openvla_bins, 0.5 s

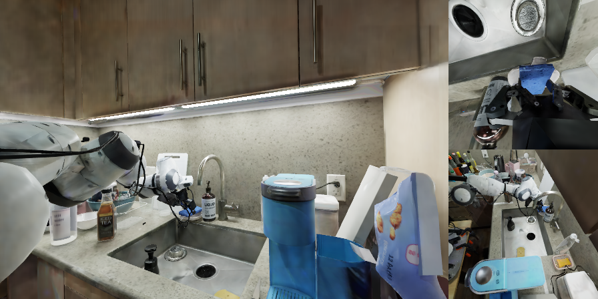R -191 343 1001, 29 86 41, -77 -4 64, 66. Camera 388, -2 -100 -1

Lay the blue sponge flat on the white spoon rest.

128 126 130 130 129 128 255
